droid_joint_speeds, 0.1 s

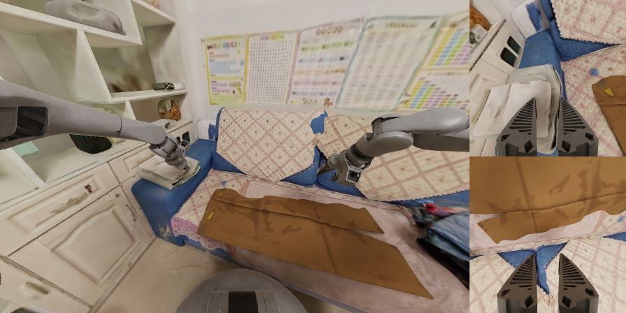R joints 112 -88 -167 -114 -40 28 54, 550 -417 299, 53 -10 -84, 38 91 14, 59. L joints -68 49 139 -96 -108 31 31, 708 338 246, 65 16 -75, -27 -87 -42, 59. Base. Camera 39 24 705, 87 0 -50, 0 -100 0

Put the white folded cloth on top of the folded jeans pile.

[0.00, 0.00, 0.00, 0.00, 0.00, 0.00, 0.00, 0.50, 0.02, -0.01, 0.00, 0.03, 0.01, 0.00, -0.01, 0.50, 0.000, 0.000, 0.00]
